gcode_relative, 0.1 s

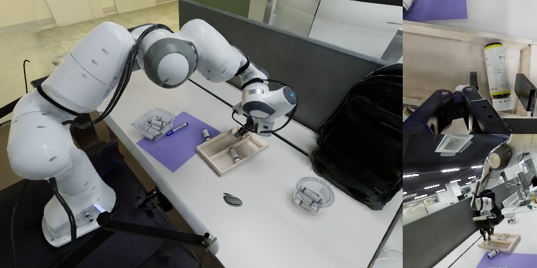R 664 -81 42, -2 50 -86, 100 4 0, 40. Camera 43 -510 753, 47 54 -70, 75 -66 0

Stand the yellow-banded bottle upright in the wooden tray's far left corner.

G91 G1 X0.5 Y0.4 Z-1.3 A0.0 B0.0 C0.0 S40.0
